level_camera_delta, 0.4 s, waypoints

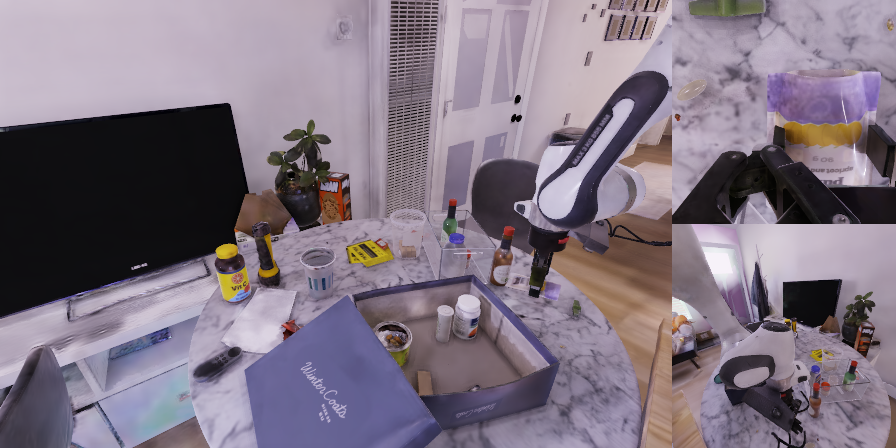R 459 513 631, 1 100 -4, -59 -2 -81, 59. Camera 600, -2 45 89, 100 5 0

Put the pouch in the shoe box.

R449428462504465502460
